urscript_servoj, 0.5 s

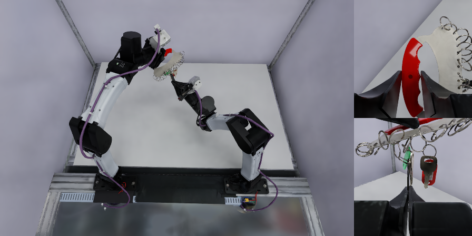R joints 37 110 55 77 -7 3, 412 37 248, 66 66 36, 71 -70 -1, 1. L joints -20 101 107 -25 19 25, 480 95 348, 73 -60 -32, -68 -66 -31, 29. Camera -165 4 955, 48 2 -88, 2 -100 -1
servoj([0.6461, 1.9274, 0.9529, 1.3508, -0.1239, 0.0602]) # right
rq_move(251) # right
servoj([-0.3520, 1.7651, 1.8699, -0.4422, 0.3344, 0.4416]) # left
rq_move(171) # left

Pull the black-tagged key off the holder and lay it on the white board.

servoj([0.7057, 1.7808, 0.8386, 1.2833, 0.0113, 0.2738]) # right
rq_move(255) # right
servoj([-0.3545, 1.7643, 1.8652, -0.4406, 0.3304, 0.4406]) # left
rq_move(255) # left
